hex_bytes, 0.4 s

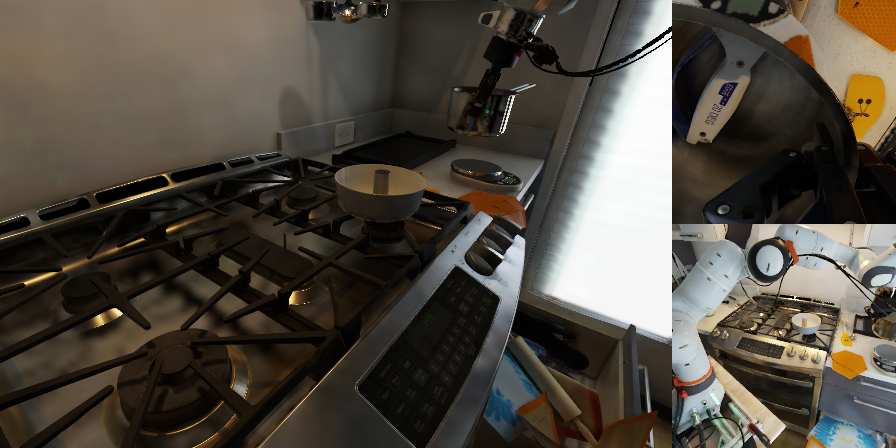R 351 126 892, -19 96 19, -38 11 -92, 8. Camera 333, 2 45 89, 100 -4 0

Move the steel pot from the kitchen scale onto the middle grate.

594C3D7AB7BB7DD72EFFF
